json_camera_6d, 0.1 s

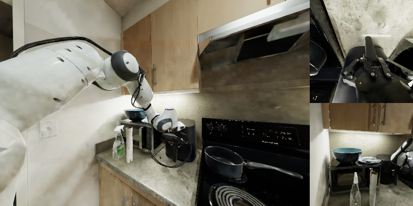R 167 354 692, 20 93 32, -86 1 51, 34. Camera 483, -2 -100 0
{"arm": {"position": [0.167, 0.354, 0.692], "rotation": [-0.471, 0.379, -0.796, -0.859, 0.010, 0.512], "gripper": 0.034}}

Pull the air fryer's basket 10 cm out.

{"arm": {"position": [0.141, 0.357, 0.648], "rotation": [-0.474, 0.368, -0.800, -0.859, 0.009, 0.512], "gripper": 0.000}}
